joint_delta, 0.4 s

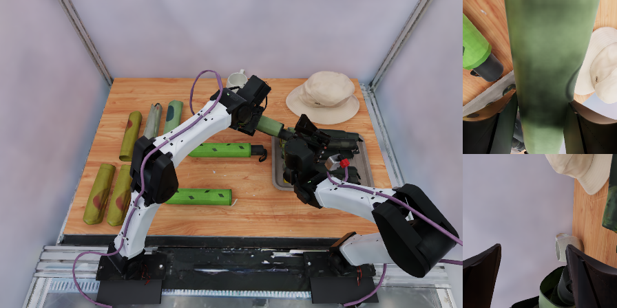R joints 34 80 29 34 60 104, 374 -217 191, 88 -46 -14, -12 6 -99, 69. L joints -44 130 125 -56 -19 -105, 424 -73 155, 55 -9 -83, 75 -38 54, 43. Camera -110 -2 859, 51 1 -86, -1 -100 -2

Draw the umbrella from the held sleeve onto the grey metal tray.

R500504502496510503501 L499495532519470490481
